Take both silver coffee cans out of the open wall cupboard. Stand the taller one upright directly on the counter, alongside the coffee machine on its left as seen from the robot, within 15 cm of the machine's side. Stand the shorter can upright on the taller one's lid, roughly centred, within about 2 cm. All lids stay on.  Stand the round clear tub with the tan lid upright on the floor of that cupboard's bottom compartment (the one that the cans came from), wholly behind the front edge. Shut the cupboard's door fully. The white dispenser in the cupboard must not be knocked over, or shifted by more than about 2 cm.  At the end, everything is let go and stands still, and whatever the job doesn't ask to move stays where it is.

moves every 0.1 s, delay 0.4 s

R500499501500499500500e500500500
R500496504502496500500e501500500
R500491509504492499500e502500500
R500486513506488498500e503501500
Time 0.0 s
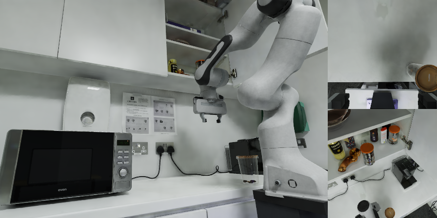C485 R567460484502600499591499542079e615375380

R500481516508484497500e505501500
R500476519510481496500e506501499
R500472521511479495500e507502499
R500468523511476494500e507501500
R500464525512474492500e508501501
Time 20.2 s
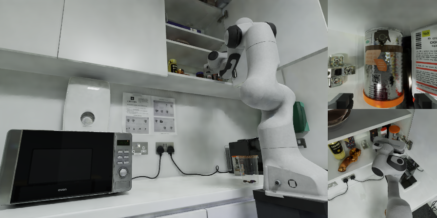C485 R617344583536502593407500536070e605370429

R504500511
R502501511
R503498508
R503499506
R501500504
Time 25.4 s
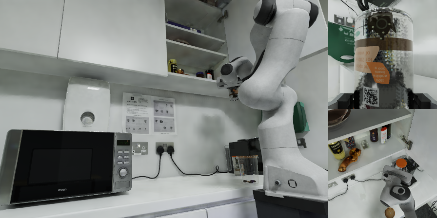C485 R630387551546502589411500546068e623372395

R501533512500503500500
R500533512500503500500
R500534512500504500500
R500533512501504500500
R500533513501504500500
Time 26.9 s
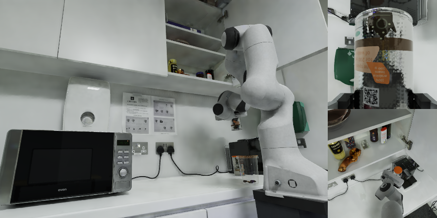C485 R632438568564502577423501564068e601371432

R500531515500505500500
R501531514500505500500
R500532513500504500500
R499532512500504500500
R500518507
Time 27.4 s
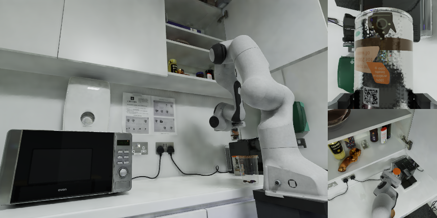C485 R632455575570502572428500570068e590379448

R500514505
R501514502
R502519502500501500500
R500516503
R499510502
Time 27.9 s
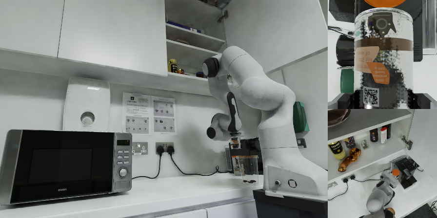C485 R632469580574502567433501574068e584389460

R500507501
R501508500
R500507501
R500507501
R500507501
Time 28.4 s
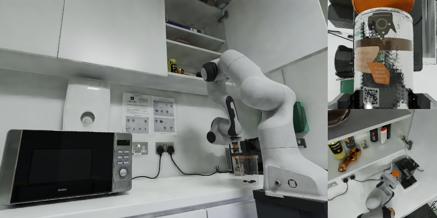C485 R632477581575503566433500575068e582392464

R500505500
R500502500
hold
hold
hold
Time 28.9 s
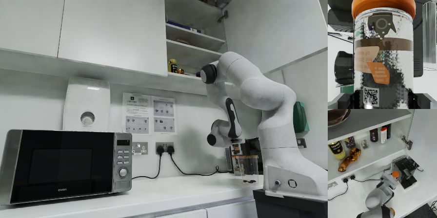C485 R632481581575503566433500575068e581394466

hold
R500500500500501500514
R500500500500501500511
R500500500500500499509
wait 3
R491500492
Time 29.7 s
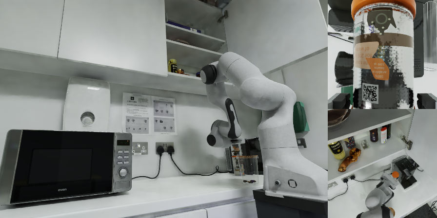C485 R632480581575502566434500575077e581395466

R482500484
R474501475500503500500
R474501472500505501500
R477504472500507501500
R478505472499507500500
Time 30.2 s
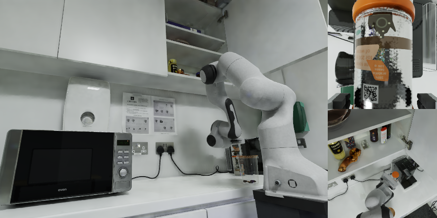C485 R630481580575502566434501575077e580394465

R479505471499508500500
R478505471500508500500
R479505470500508500500
R479506471499508501500
R480507470499508501500
